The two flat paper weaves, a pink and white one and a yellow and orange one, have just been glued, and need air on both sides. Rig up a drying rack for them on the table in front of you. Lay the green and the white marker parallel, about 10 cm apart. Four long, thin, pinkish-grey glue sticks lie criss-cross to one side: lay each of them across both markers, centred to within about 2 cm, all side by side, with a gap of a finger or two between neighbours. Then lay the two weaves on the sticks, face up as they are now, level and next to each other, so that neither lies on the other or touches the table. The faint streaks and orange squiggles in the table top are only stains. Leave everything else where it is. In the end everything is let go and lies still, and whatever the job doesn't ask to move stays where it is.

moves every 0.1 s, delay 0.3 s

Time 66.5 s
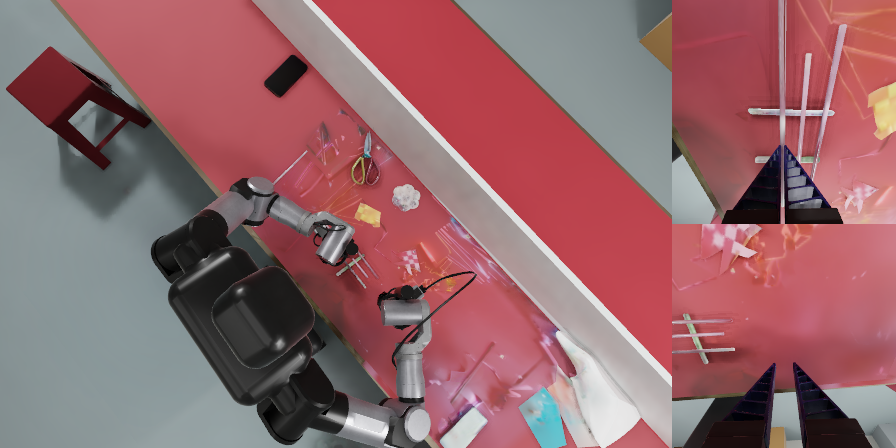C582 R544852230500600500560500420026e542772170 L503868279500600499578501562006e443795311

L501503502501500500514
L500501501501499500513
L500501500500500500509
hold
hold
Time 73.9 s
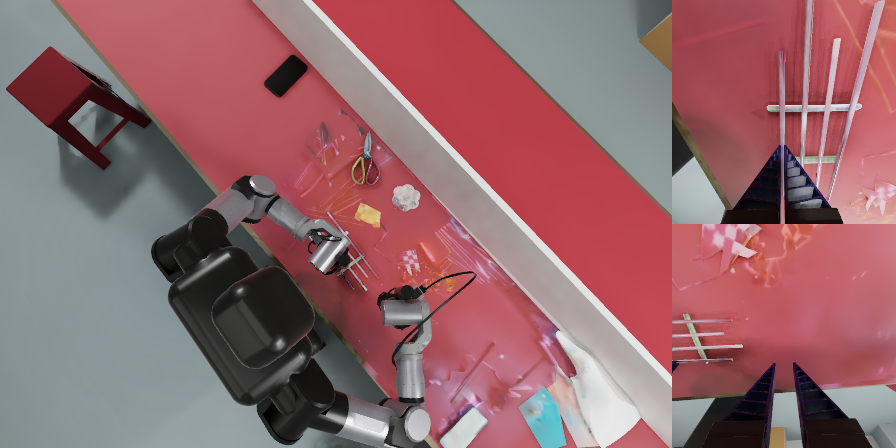C582 R544852230500600500560500420026e542772170 L498871273499600500581501559006e443794312

L500501499500500500509
hold
hold
hold
hold
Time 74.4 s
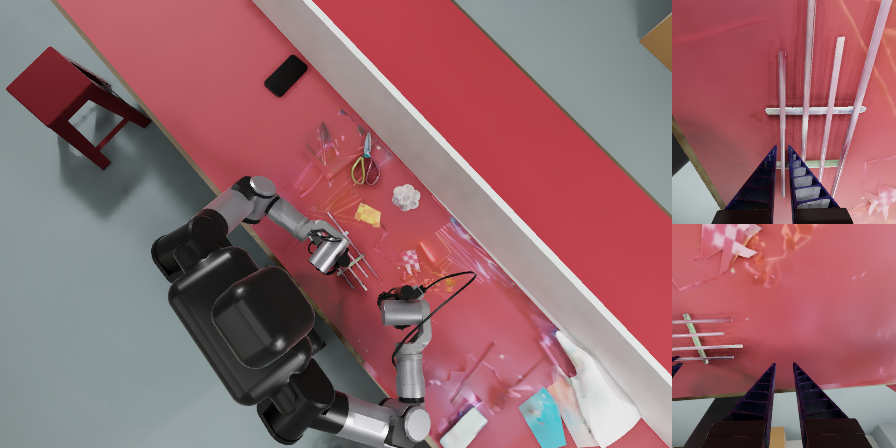C582 R544852230500600500560500420026e542772171 L498872273499600500581500559017e443794313

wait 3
R506502511502504498500 L500489501
R511503522503508495500 L499479501
R519505541504511492516 L492471518
R525508553504513491516 L482469533
R528511559504514491527 L475475545
R530513560504514491520 L472481547e463476537
R529516558504513491523 L469487551e459473535
R528519555504513491515 L470489552
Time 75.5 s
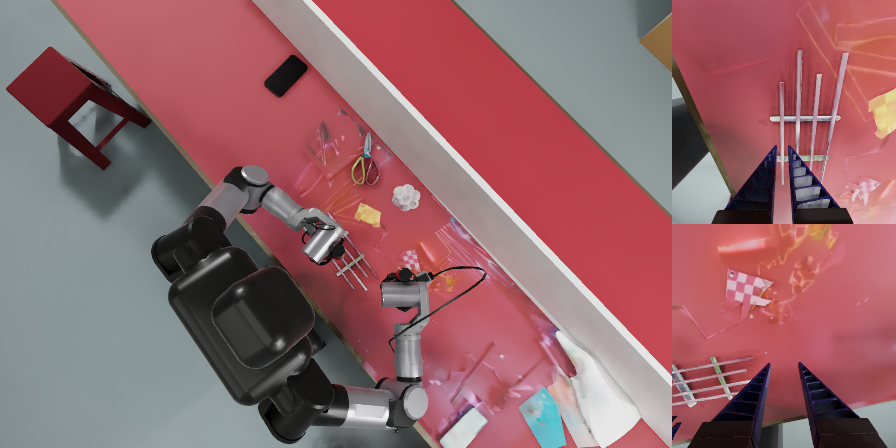C582 R553855249513599505544499410046e541777184 L492860282499600500581501559017e437790320

R520521537503511493507 L469491551
R513520521501508495500 L469492551
R507512507500504498500 L469494550
R502503503 L470495548
L478497537e472483502
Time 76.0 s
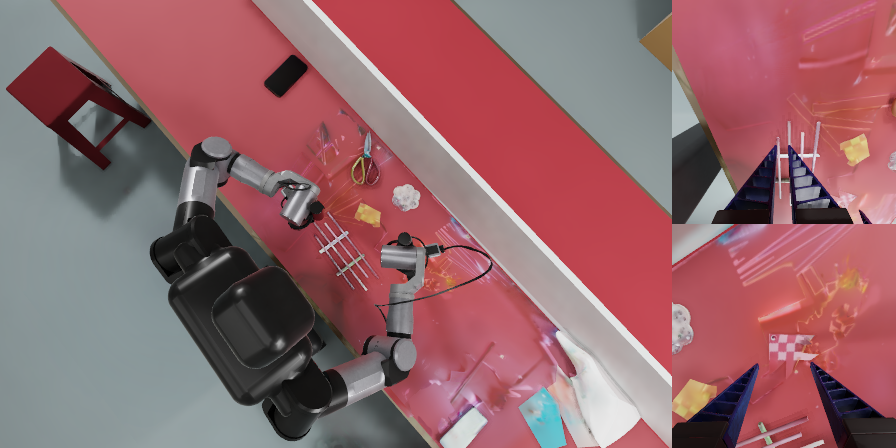C582 R566866276530595507522500402074e536781209 L475854311499600499581501558017e415775336

L484498527e481491500
L492499512
L497499506
L500500501
hold
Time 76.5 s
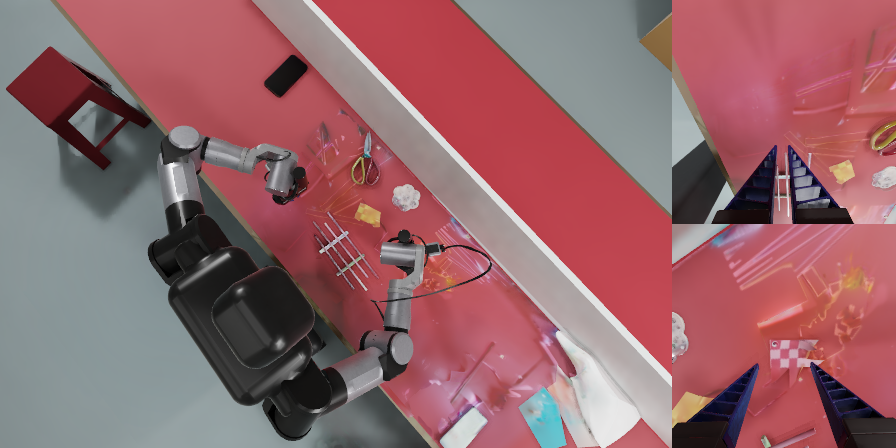C582 R567867276530595507521500402074e534781212 L464853327499600500581501559017e401766339

hold
R500507500
R500516500
R500517498
R500515496
R500511498
R499508498
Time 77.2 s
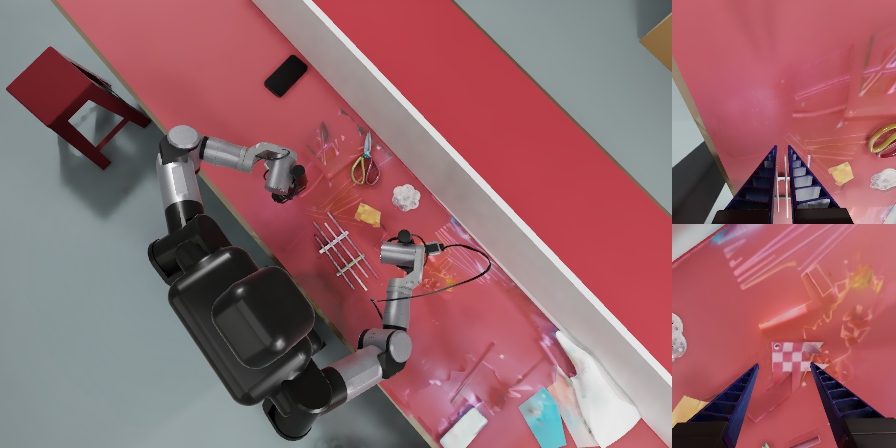C582 R567871277530595508521501402074e533782214 L464853327499600500581501559017e401766339

R499505498
R499504498
R499504498499501500494
R499503498499501500494
R500501499500500499488
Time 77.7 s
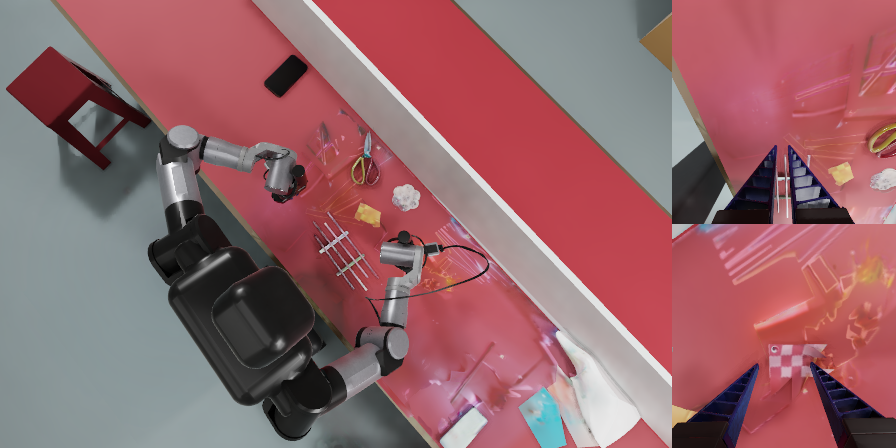C582 R567874277530595507521501402074e531783215 L464853327499600500581501559017e401766339

R500500499500500500488
R500501498500500500488
R501501498500500500488
R500501499500500500488
R499501499500500500488
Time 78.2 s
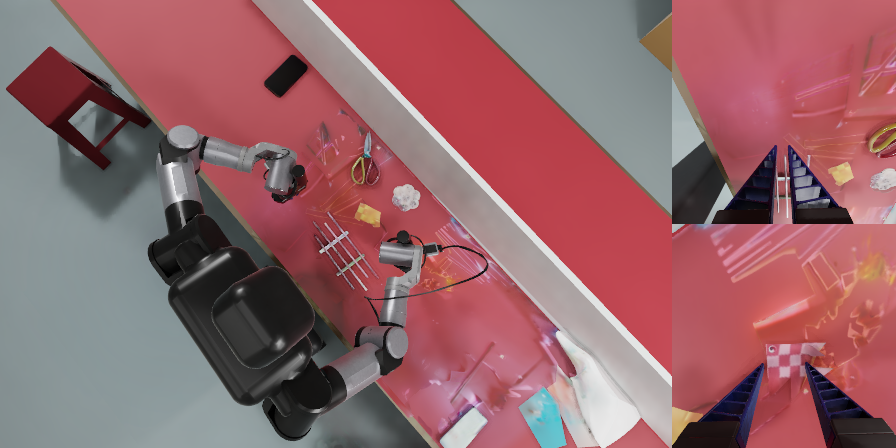C582 R567874277530595507521501402057e531783215 L464853327499600500581501559017e401766339

R499501499500500500494
R499501499500500500494
R500493499499500500494
R500486499499500500504
R501477503
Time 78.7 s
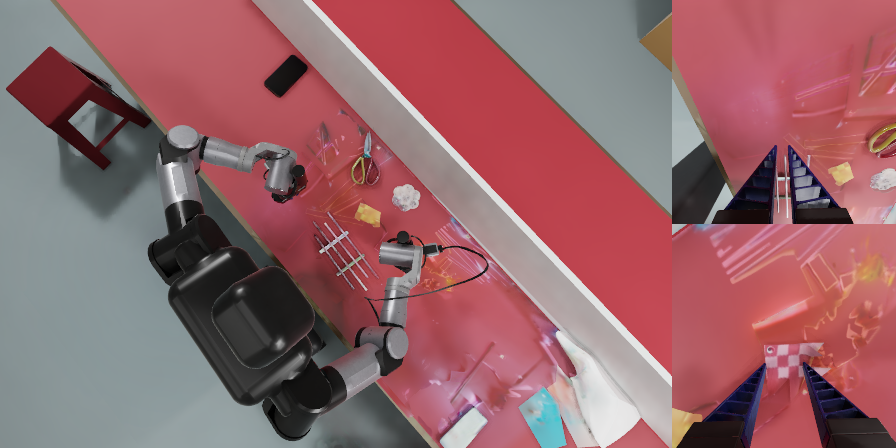C582 R567874277530595507521501402053e532783214 L464853327499600500581501559017e401766339

R501473504
R501482504
R501493504
R501498502
R501498502
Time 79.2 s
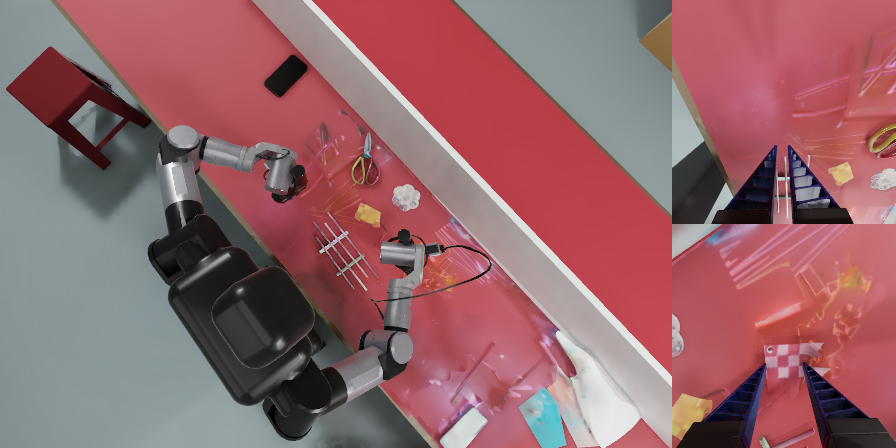C582 R567866276530595506521499402053e534781213 L464853327499600500581501559017e401766339

R501497502
R501497502
R500498502
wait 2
R491492500501496500500
R482484500500493500500
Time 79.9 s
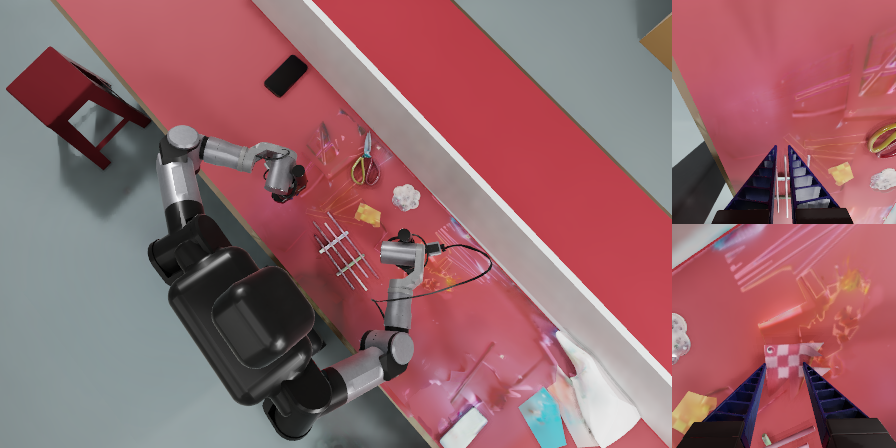C582 R567866276530595506521500402053e534781212 L464853327499600500581501559017e401766339

R460485498500489500500
R443488498500485500500
R432495496500484501500
R431498497500485501500
R431505496500485500500
R432510498500485500500
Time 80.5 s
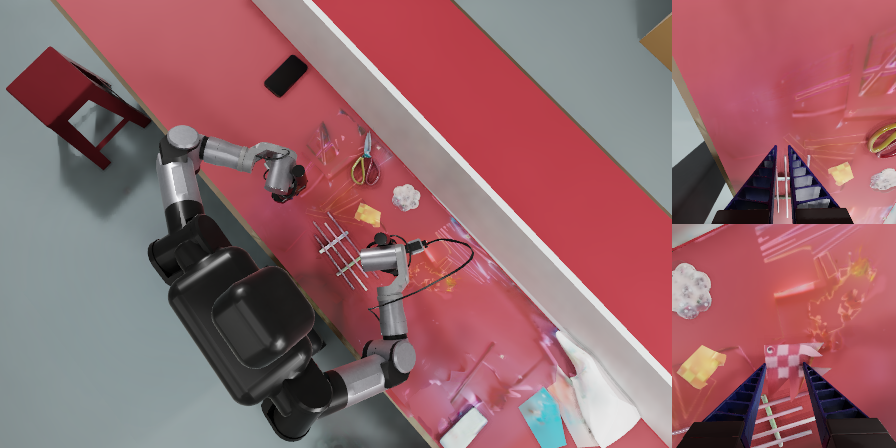C582 R546858276529595513540500408053e534783206 L464853327499600500581501559017e401766339

R447517496499489501500
R464520497500494501500
R482519497
R491517498
R498512499
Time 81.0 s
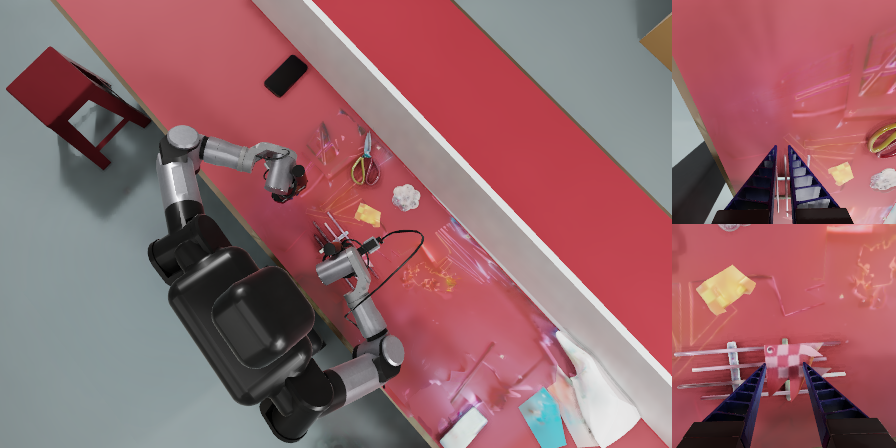C582 R519863275526595518557500418053e529789206 L464853327499600500581501559017e401766339

R498509498
R499505499499499500514
R498503499499499500513
R498501500500500500508
hold
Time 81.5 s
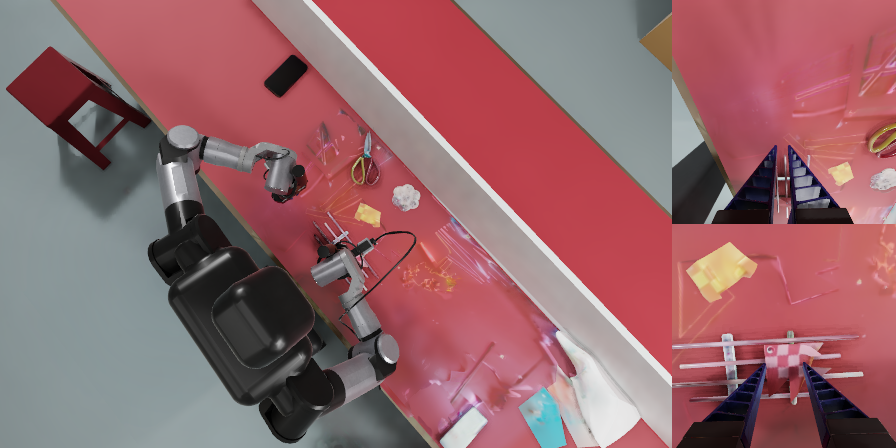C582 R516869275526595518558500419055e526792206 L464853327499600500581501559017e401766339

hold
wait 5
R500489499 L511501497502506500500
R501479498 L522502495503511501500
R514471487500500501500 L544504488504516501519
R525468472 L559506487506519501519
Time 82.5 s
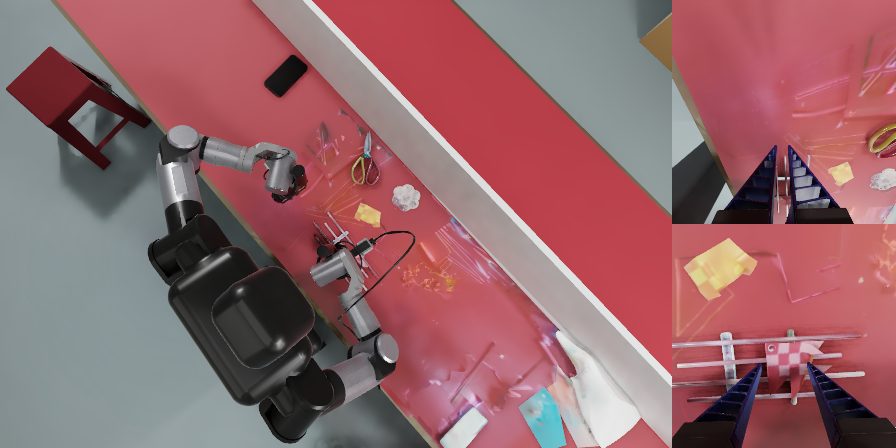C582 R515868274525595518558500419065e528791204 L466853328499600502583500556017e406768338

R534474461499500501500 L567507484505520501536
R534482456499499503500 L567509486505519502527
R537488453499500503500 L567511486505519502539
R537491453499501502500 L566511487506518502527
R536494454498501502500 L564514488506517501530
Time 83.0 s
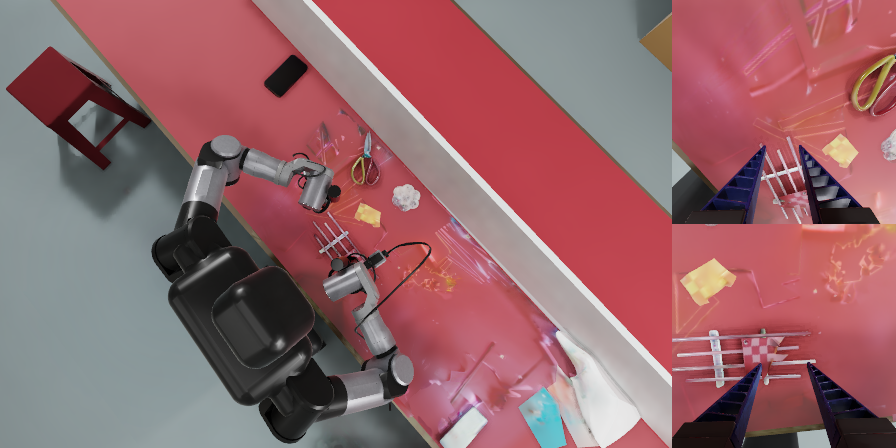C582 R527855258522596516559500419065e536783190 L495857321499599510597498525060e433776332

R535496455498500502500 L562517488505518501518
R528497466499500502500 L543518493505514502509
R520498476499501502500 L526518497504509501500
R510499489 L510511500502504501500
R504500497 L503502500
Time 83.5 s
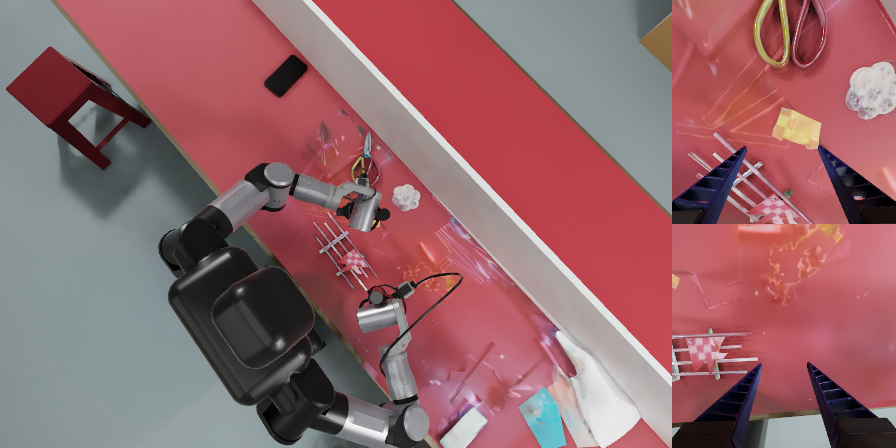C582 R543852237518597513559500419065e542772168 L525864314502598518600499494102e461777316

hold
L501500498
L501500498
L501500497
hold
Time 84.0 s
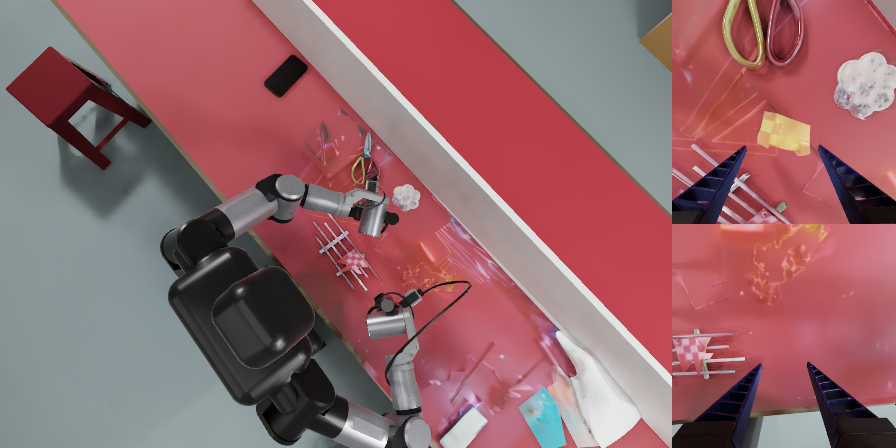C582 R546852232517598512558500419065e542769164 L529867314502598521599501488103e467776309

hold
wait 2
L500508499
L500516498
L498517500
L497515501
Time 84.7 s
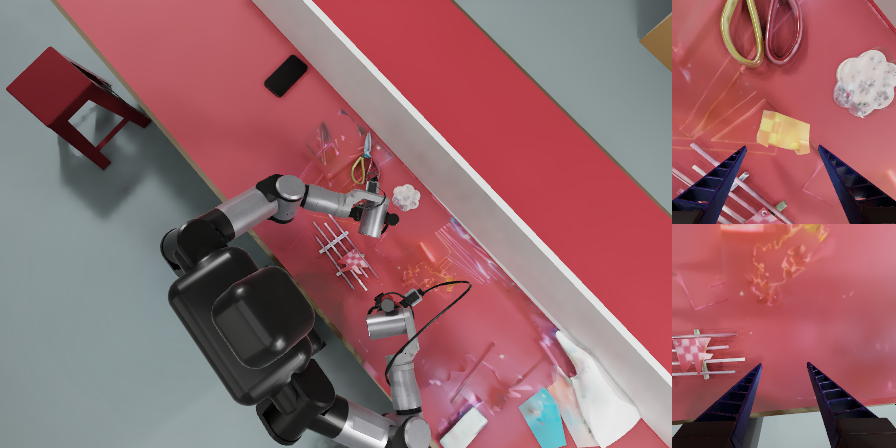C582 R547852233517598512558500419065e542769164 L530868313503598521599500488103e467777308

L498510502
L498507501
L499505501
L499504500
L499502501500501500494
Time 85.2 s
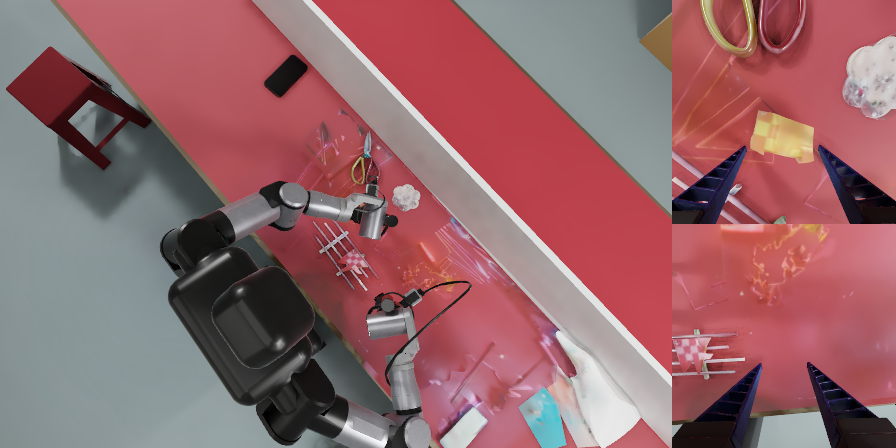C582 R547852233517598512558500419065e542769164 L529874313502598521599500488103e469778304

L499501501500501500494
L498501502500500500488
L498501502500500500488
L499501502501500500488
L499501502501500500488
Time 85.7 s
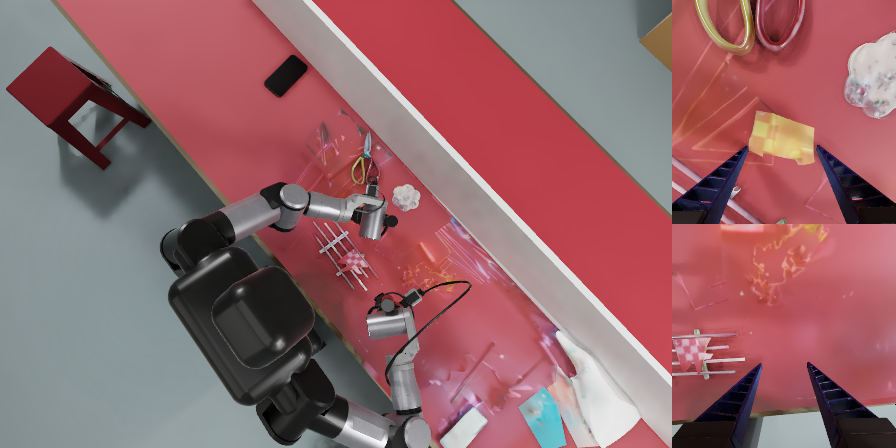C582 R547852233517598512558500419065e542769164 L530875313503598520599500487094e469778303

L499501501500500500494
L499501500500500500494
L499494500500500500494
L499487500500500500504
L500478500
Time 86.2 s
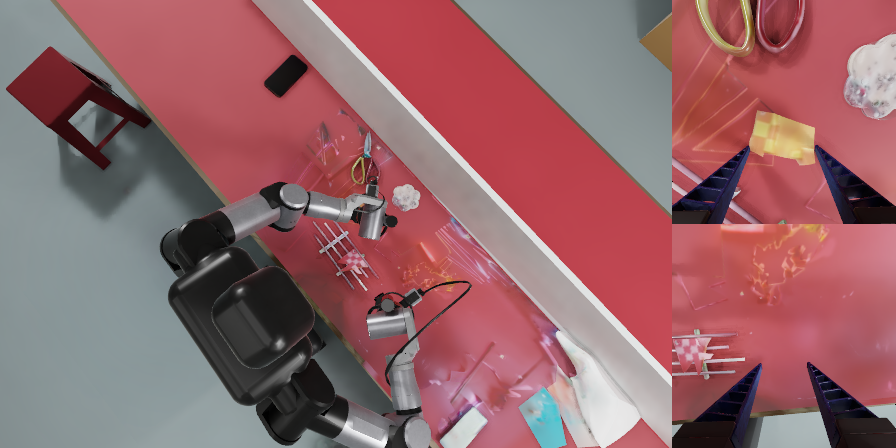C582 R547852233517598512558500419065e542769164 L530875313503598521599500487093e468778304

L502474499
L503483499e501490509
L502494499e502493503
L501498502
L501498501
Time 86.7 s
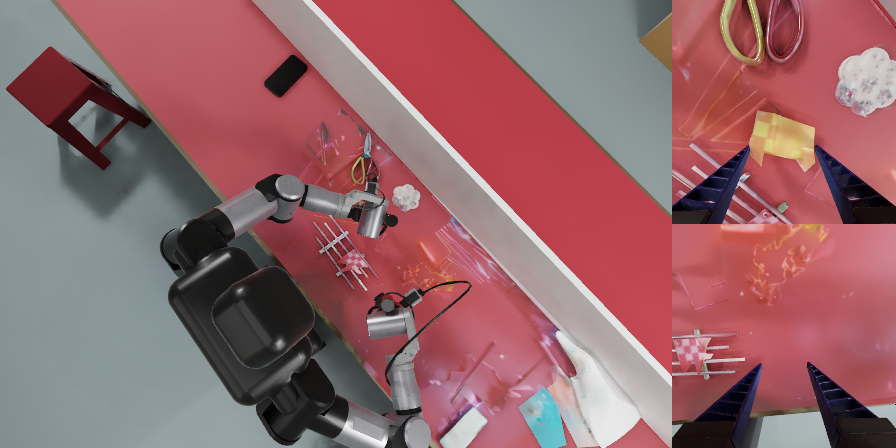C582 R547852233517598512558500419065e542769164 L529867313502598521599500487093e467777309

L501498500
hold
hold
hold
hold
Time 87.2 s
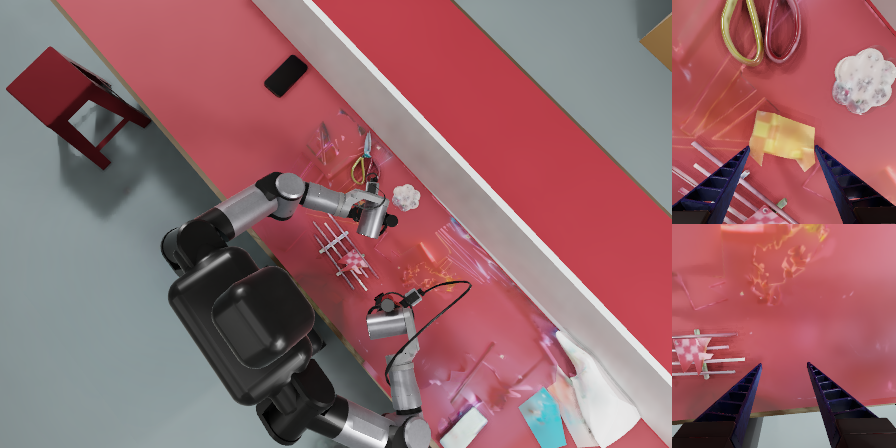C582 R547852233517598512558500419065e542769164 L529867313503598521599500487093e466775312

hold
L493491495500506500500
L486483490500512500500
L467484477500520500500
L452487466500526500500
L443497460499528501500
L443504459499528500500
L454514468499521501500e471518506
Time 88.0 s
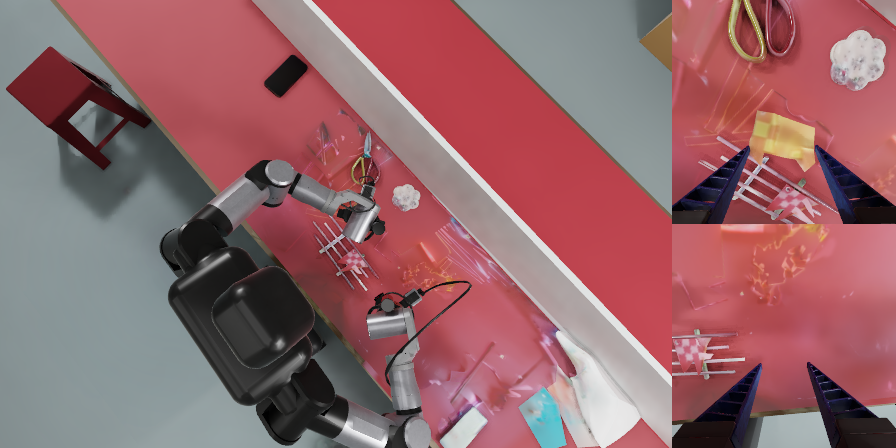C582 R547852233517598512558500419065e542769164 L520860308507598521594500467093e459775320

L467520476499514501500e478520498
L483520486499506500500
L492517493
L499512498
L499509498
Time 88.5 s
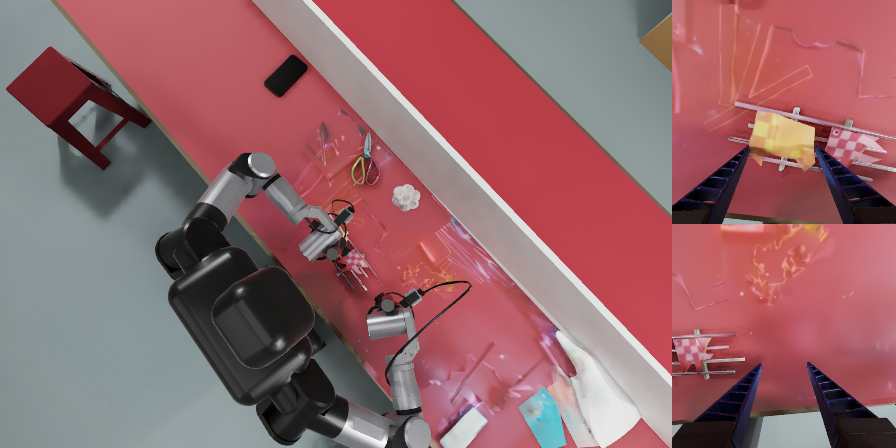C582 R547852233517598512558500419065e542769164 L498865293514598517576500435093e444780326

L500504499500500500514
L500502498500500500511
L500501498500500500507
hold
hold
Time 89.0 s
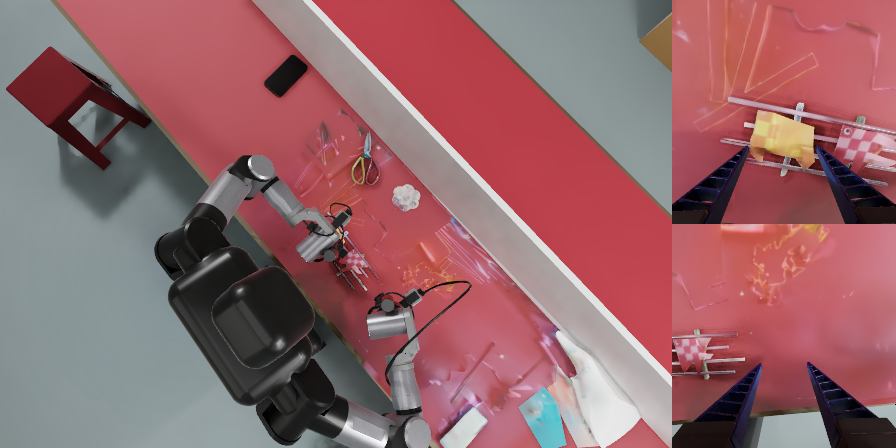C582 R547852233517598512558500419065e542769164 L497869292514598516576500435102e443782325

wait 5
L500489500
L500479500
L494467512
L484461522
L474467534
L468476539
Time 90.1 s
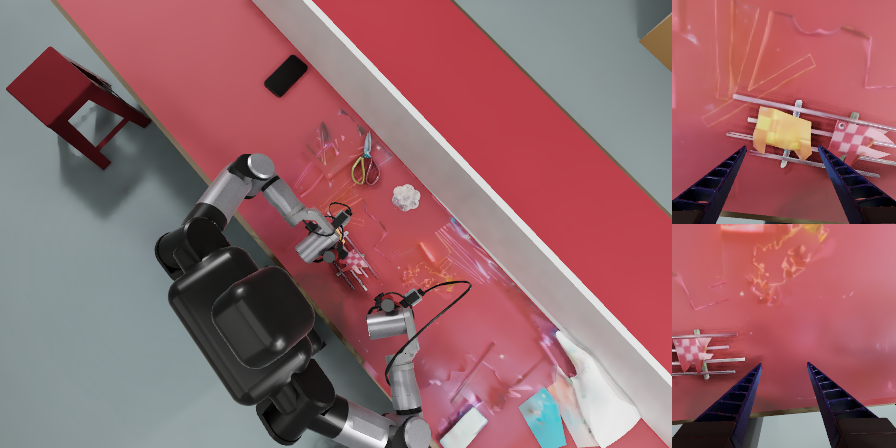C582 R547852233517598512558500419065e542769164 L495864292513598516576501435103e442780327

L463485541e447477521
L465489538e447477515
L473494529
L481496521
L491497509
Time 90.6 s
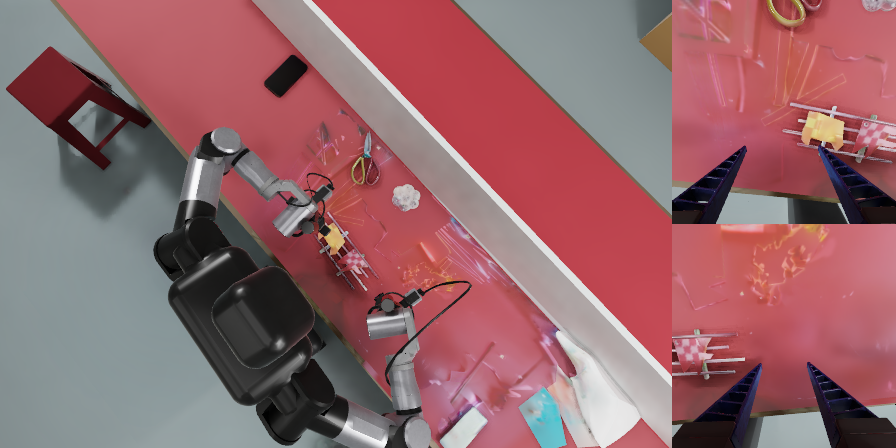C582 R547852233517598512558500419065e542769164 L478851313513598516576501434103e422767340

L498498502
L501499499
hold
hold
hold
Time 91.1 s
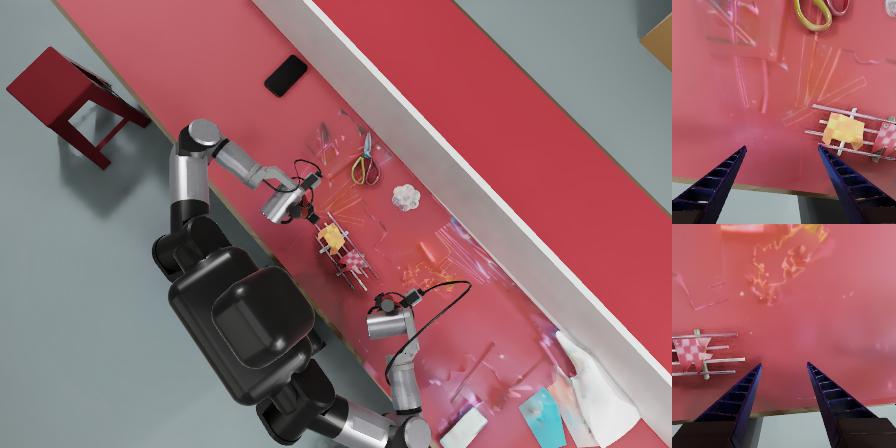C582 R547852233517598512558500419065e542769164 L473850319513598516576501435103e413761342

hold
hold
hold
hold
hold
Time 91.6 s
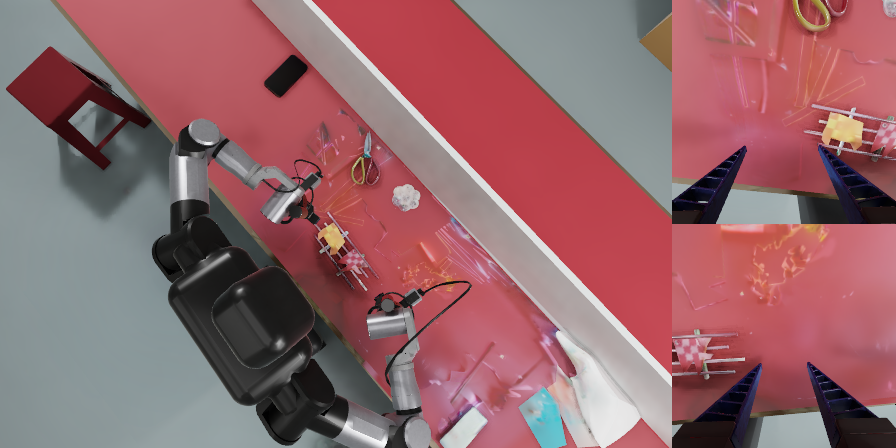C582 R547852233517598512558500419065e542769164 L473850319514598516576500435103e413761342

hold
hold
hold
hold
hold
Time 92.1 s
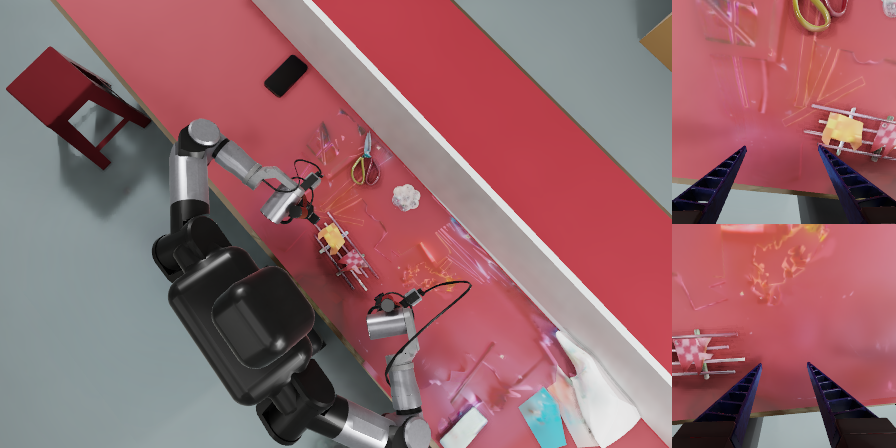C582 R547852233517598512558500419065e542769164 L473850319514598516576500435103e413761342

done
